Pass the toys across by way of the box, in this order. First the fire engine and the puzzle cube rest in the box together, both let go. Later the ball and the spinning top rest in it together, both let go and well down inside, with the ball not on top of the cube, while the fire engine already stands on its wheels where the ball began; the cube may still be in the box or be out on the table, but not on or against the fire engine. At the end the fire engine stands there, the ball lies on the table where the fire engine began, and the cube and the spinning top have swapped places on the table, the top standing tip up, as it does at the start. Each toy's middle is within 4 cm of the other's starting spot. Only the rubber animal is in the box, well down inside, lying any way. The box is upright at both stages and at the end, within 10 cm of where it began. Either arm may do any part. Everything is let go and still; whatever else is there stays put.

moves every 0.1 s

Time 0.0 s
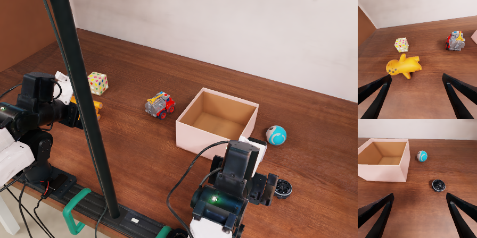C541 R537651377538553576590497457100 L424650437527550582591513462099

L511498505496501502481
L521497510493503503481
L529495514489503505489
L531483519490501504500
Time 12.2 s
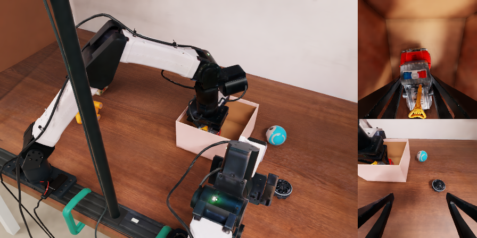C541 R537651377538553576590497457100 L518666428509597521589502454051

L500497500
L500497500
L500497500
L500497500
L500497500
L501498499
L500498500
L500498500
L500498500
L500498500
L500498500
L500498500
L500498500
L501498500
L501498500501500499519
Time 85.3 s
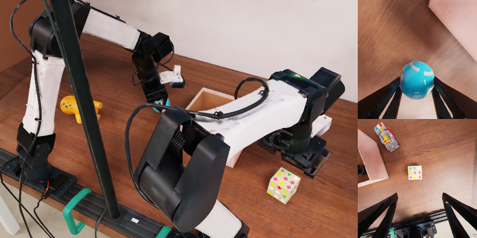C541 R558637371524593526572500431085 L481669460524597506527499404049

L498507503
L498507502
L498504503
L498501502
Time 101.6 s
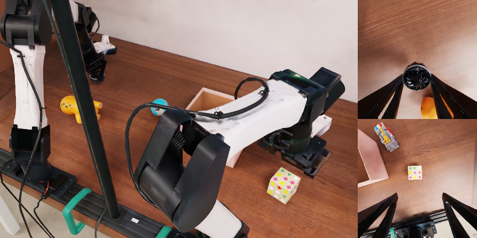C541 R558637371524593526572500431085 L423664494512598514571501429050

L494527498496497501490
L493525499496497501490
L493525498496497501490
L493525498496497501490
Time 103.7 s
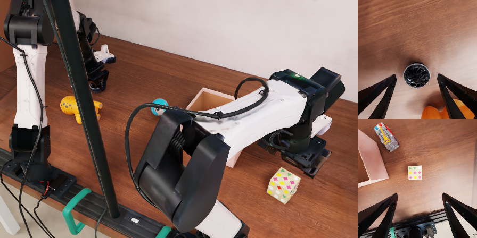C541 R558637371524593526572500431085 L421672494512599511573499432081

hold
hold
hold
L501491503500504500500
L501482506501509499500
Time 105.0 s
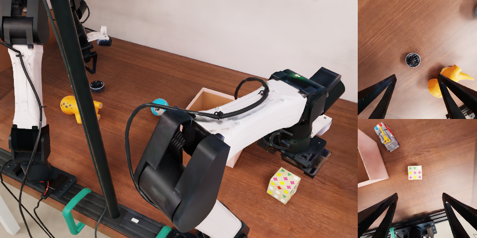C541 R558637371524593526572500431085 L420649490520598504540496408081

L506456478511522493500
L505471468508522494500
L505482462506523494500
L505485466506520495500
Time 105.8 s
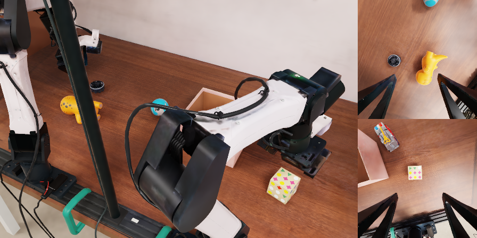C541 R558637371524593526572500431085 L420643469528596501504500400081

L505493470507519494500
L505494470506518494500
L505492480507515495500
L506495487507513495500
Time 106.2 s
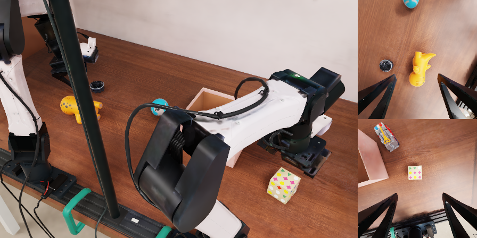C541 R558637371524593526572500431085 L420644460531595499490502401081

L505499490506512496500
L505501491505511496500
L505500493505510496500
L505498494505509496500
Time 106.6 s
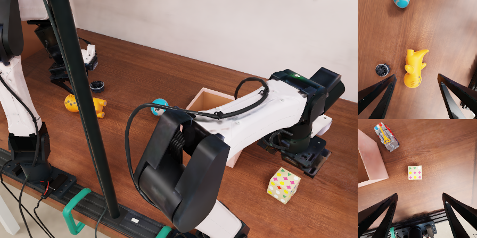C541 R558637371524593526572500431085 L420648457532595497481503402081

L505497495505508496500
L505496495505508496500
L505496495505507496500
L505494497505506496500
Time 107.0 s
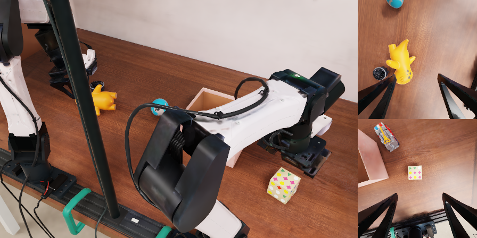C541 R558637371524593526572500431085 L420650456533594495476504403081

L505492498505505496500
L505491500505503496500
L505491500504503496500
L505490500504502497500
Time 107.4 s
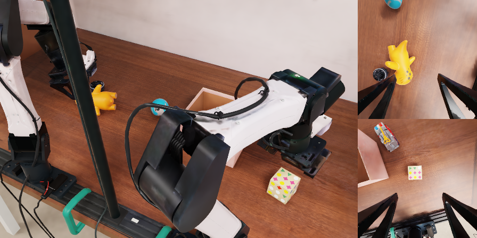C541 R558637371524593526572500431085 L421650456533594496474505403081

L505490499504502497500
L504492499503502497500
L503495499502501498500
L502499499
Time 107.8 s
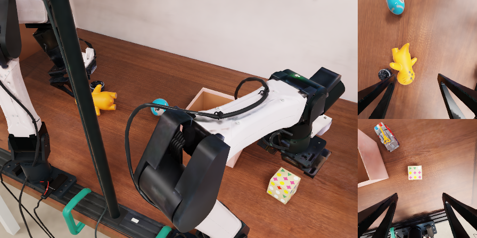C541 R558637371524593526572500431085 L422648456536593499473509404081

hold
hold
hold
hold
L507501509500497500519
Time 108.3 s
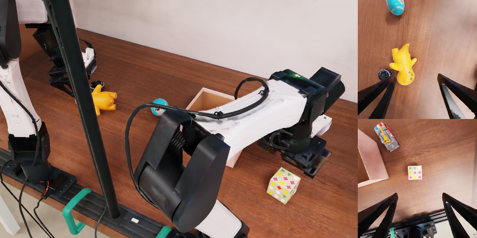C541 R558637371524593526572500431085 L422648456536593499473509404085

L515503518500495500519
L522508528499491500509
L528512534498489500500
L525512532498488500500
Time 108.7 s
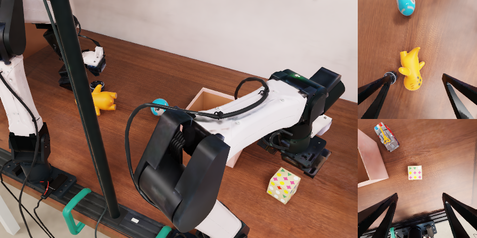C541 R558637371524593526572500431085 L428651463536593502478511403099

L517521522498488501500
L509529515498489501500
L504535507496490502500
L502536497493492502500
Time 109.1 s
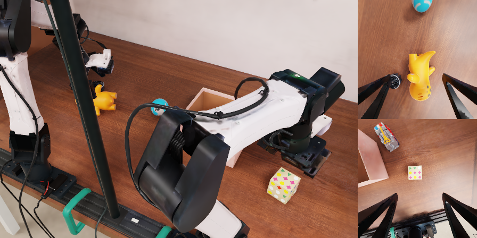C541 R558637371524593526572500431085 L431657468537592508488513402099

L501531497494495502500
L501526498495497503500
L501525499496498503500
L501523499496498503500
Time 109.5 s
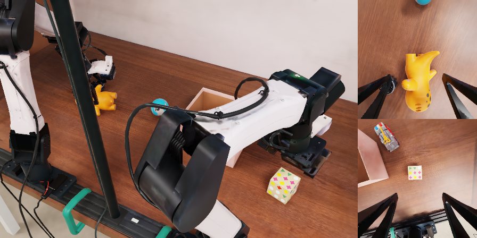C541 R558637371524593526572500431085 L431663468537592508490512401099

L501521498496499503500
L501520498496499503500
L500520498497499503500
L500520498497499503500
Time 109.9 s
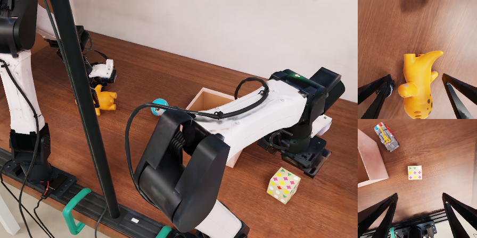C541 R558637371524593526572500431085 L432666469537592508491512401099

L500518497496499503500
L500515498496499503500
L500513498496499503500
L500512498497499503500
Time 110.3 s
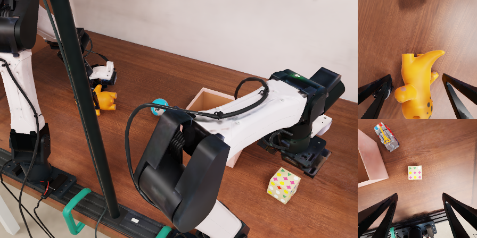C541 R558637371524593526572500431085 L432667469537593507491511401099

L500511499497499503500
L500511498497499503500
L500509498497499502500
L500504500
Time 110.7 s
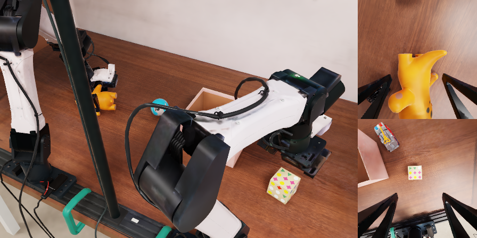C541 R558637371524593526572500431085 L432670468535593505491509401099

hold
hold
hold
hold
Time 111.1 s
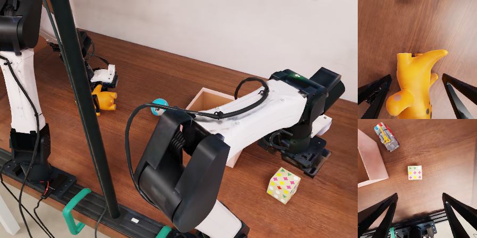C541 R558637371524593526572500431085 L431670468535594505492508401099

L501499501501501500460
L501499501501501500460
L500499501501501500460
L500499499500500500460
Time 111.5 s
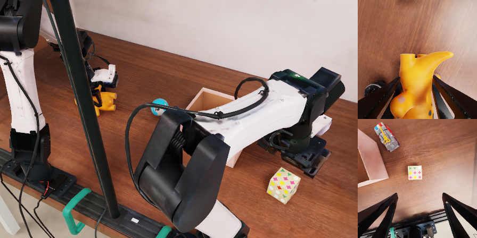C541 R558637371524593526572500431085 L432670468535594505491509401051

L500499500500500500460
L500499500500500500460
L500499500500500500460
L500499500500500500460
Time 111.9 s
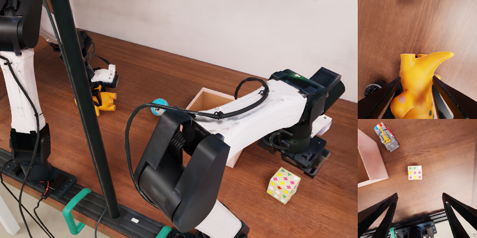C541 R558637371524593526572500431085 L432670468535594505491509401050

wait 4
L501487503
L503475506500499500490
L509457507502497500490
L515442508505495499490
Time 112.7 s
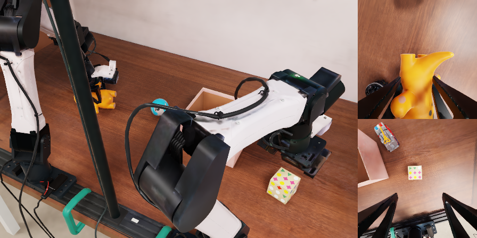C541 R558637371524593526572500431085 L433664466533594500491503400050

L527435503507493499490
L537434500507492498490
L541449495506492498490
L540464493504491498490
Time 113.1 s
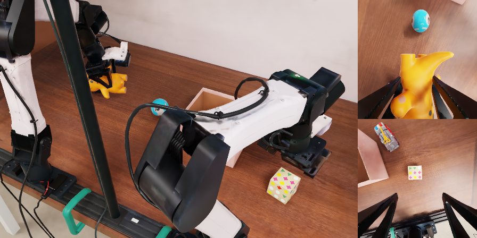C541 R558637371524593526572500431085 L445648464534594504494506400050

L536473491503490499490
L524479495502491499490
L525479496503491499490
L530480496504491498490
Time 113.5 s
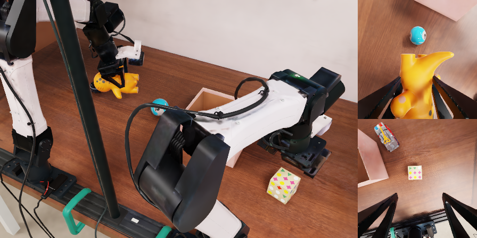C541 R558637371524593526572500431085 L455646460532595504498505400050

L539480493504492498490
L529482497504493498490
L529482500505492497490
L533484499504491498490
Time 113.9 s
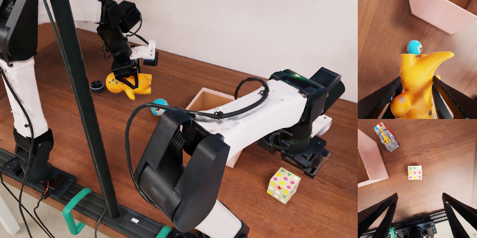C541 R558637371524593526572500431085 L466643455531595506501506400050

L540484496504492498490
L531488499503493498490
L529493499501492499490
L533492499501491499490
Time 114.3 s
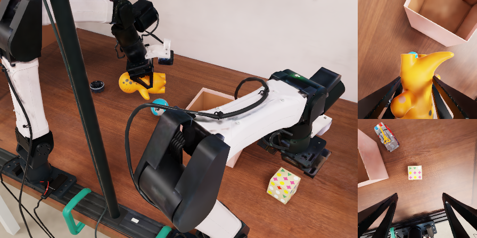C541 R558637371524593526572500431085 L477640452532594509505508400050

L541490496502492499490
L530492497502493499490
L529493498501492499490
L532492497501492499490
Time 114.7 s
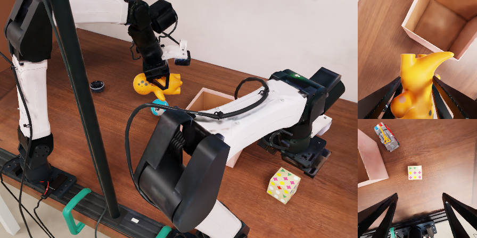C541 R558637371524593526572500431085 L488639449531594510508508401050

L540491495502492499490
L530492496502493499490
L530492497502493499490
L532492497501492500490
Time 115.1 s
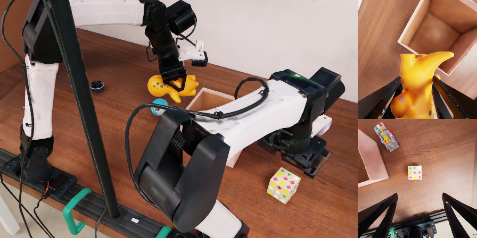C541 R558637371524593526572500431085 L499637445530595511511508401050

L541491495502492499490
L531494496502494499490
L530493497502493499490
L532491497502493499490
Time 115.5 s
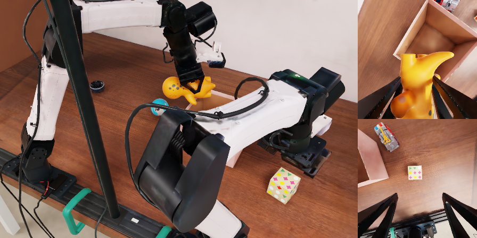C541 R558637371524593526572500431085 L510636442529595512514508401050

L541491496502492498490
L531494496502494498490
L531502496502493498490
L531506496502492499490
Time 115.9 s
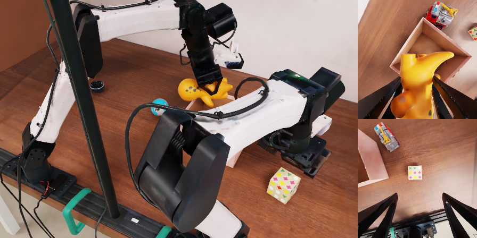C541 R558637371524593526572500431085 L521635438529595513518508402050

L538510494502492499490
L529524494502493499490
L519534499502493498490
L508540503501492500490
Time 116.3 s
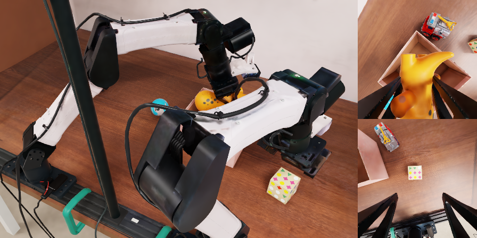C541 R558637371524593526572500431085 L531644435531594515522509403050

L498530504501493502490
L498529504501494501490
L498533504502495501490
L496534503501496501490
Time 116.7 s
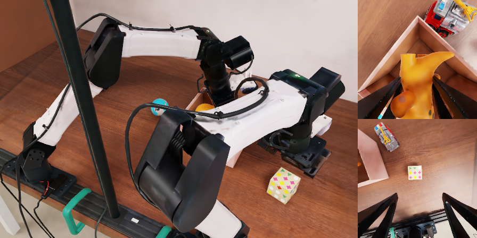C541 R558637371524593526572500431085 L531655436529594516526509404050

L496527502501496501490
L497521502501497501490
L499518503502498500490
L499518503
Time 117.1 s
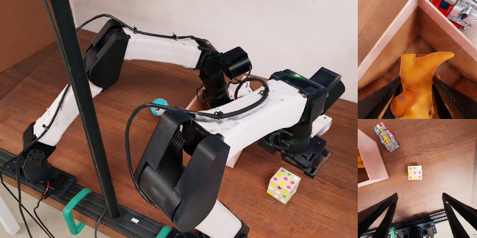C541 R558637371524593526572500431085 L531662436529594517528509404050

L497518502
L497515503
L498515503
L499516503
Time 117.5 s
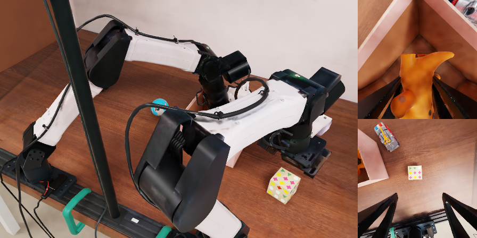C541 R558637371524593526572500431085 L531664436530594517528509404050

L498518503
L497519502501498502490
L496517502501498503490
L496513502501498503490
